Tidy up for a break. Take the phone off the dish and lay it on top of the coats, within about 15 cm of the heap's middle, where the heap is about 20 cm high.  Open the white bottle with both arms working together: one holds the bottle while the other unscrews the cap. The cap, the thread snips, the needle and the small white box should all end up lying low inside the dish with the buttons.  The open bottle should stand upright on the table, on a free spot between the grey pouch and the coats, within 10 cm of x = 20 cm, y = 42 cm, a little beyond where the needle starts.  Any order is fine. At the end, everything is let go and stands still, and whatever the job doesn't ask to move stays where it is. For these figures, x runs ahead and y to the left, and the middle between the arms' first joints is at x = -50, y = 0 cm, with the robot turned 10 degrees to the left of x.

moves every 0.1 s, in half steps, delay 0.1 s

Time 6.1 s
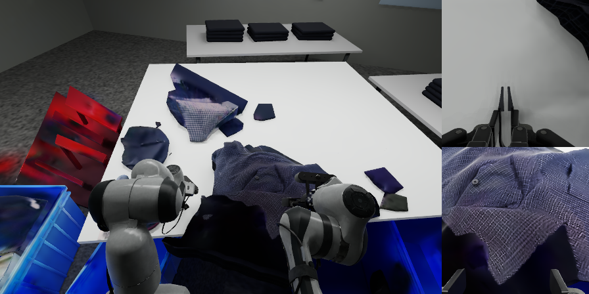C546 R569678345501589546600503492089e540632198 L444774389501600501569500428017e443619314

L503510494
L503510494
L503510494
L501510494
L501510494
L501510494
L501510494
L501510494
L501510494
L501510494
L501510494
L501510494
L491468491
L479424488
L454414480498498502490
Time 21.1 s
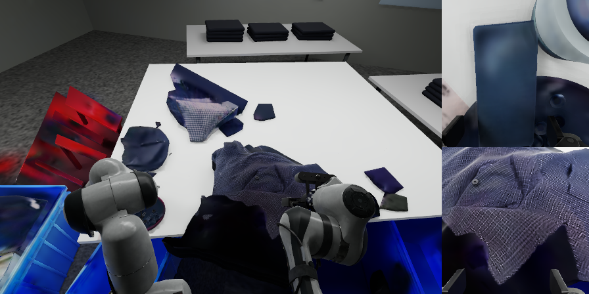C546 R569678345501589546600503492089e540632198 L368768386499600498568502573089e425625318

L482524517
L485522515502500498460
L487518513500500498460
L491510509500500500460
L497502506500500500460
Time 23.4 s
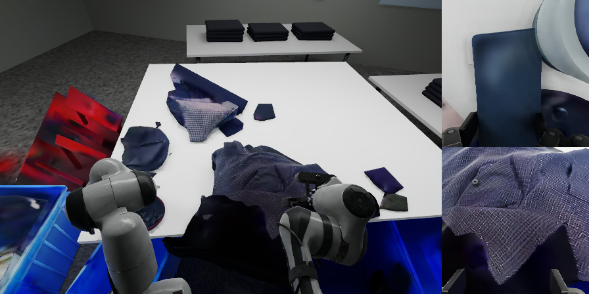C546 R569678345501589546600503492089e540632198 L366770388500600500568500573066e425625317

L523326438
L517348443
L517342439
L516344435
L516334433
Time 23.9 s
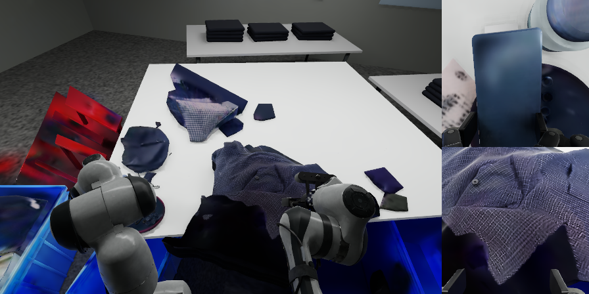C546 R569678345501589546600503492089e540632198 L369747382501600501569498572066e429615303

L511368445
L509360443
L502400450
L496430457496496504490
L491456465495496506490
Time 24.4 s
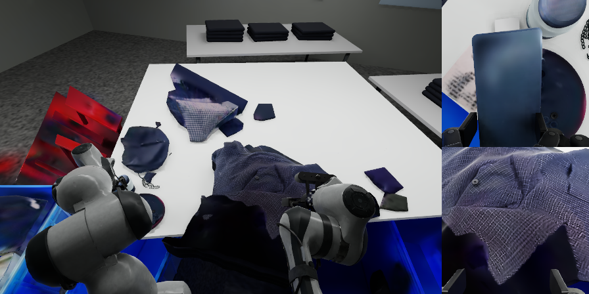C546 R569678345501589546600503492089e540632198 L373728378503600502569496572066e432609289

L489472469494496505490
L486476471493496507490
L486474473495498508490
L488474477495498506490
L491476483
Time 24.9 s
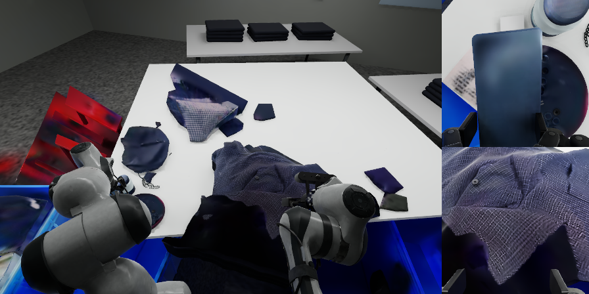C546 R569678345501589546600503492089e540632198 L372726375501600500568499573066e432608286

L497484488
L498494496
hold
L502506502
L500506502
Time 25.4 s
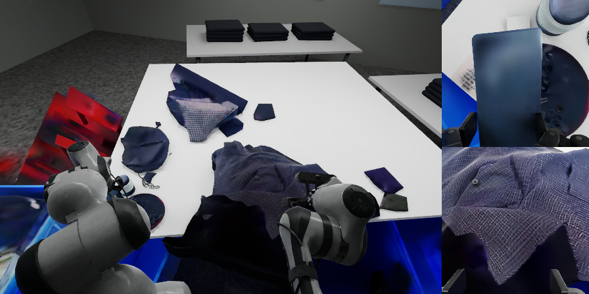C546 R569678345501589546600503492089e540632198 L372724373500600500568500573066e433607283

L498504504
L496502504
L494502503
L494502503
L496502504
L496502504
L494502503
L494502503
L496502504
L496502504
L494502503
L496502504
L510500521500504502490e501502510
L554492569500514502490e508506529
L633482638500530502490e521510556
L737474703500546502490e543518586
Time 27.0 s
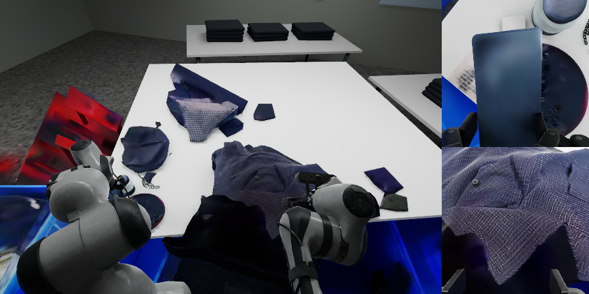C546 R569678345501589546600503492089e540632198 L377723380499600501572500569066e434608286

L704482666498536500490e536518575
L784484675496546498490e554526591
L695492609495532494490e538520568
L797486614495544492490e564528576
L722488576495530490490e547522554
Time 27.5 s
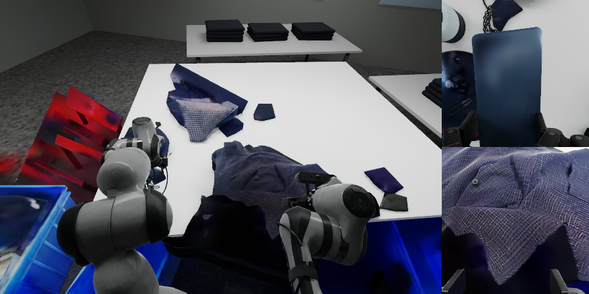C546 R569678345501589546600503492089e540632198 L423719411496600502589503545066e443611297

L849484569493546487490e579532561
L761490541493532487490e558526545
L870488512491546485490e588536550
L767494497491532487490e565528538
L855492455487544485490e591538536
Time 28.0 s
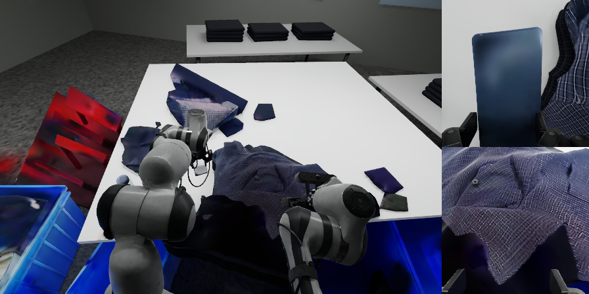C546 R569678345501589546600503492089e540632198 L482717419499600502598500519066e456615305

L753496458489530487490e566530526
L817492413485540485490e586538522
L719494431487528487490e561528515
L754492392485532487490e572534508
L746490375483532486490e572534504
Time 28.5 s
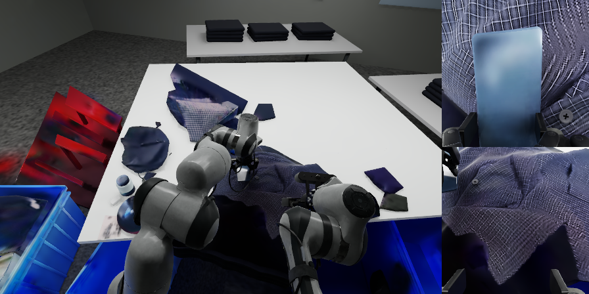C546 R569678345501589546600503492089e540632198 L534716406504600498600496495066e470620307

L681492399485524489490e552526503
L633492421487516491490e540522503
L566494460489508491490e520514506
L528494480489502493490
L513492487489500493490
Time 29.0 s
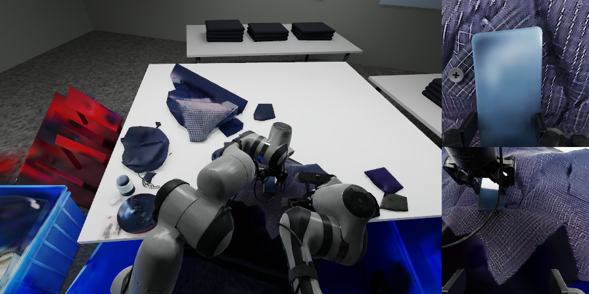C546 R569678345501589546600503492089e540632198 L558716393506600496598494483066e478623307

L511492487489500493490
L511492487489500493490
L511494485489500493490
L509496489492502495490
L506498495494502495490
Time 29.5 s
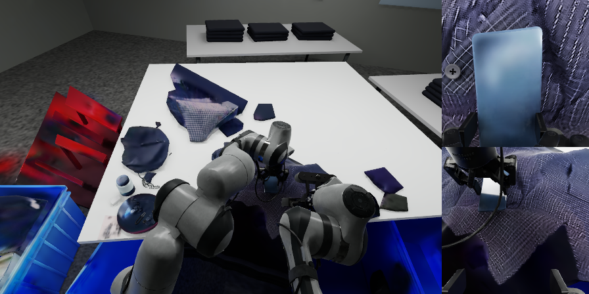C546 R569678345501589546600503492089e540632198 L559715392507599492598491485066e478624307

L504500496
hold
hold
hold
L500504500
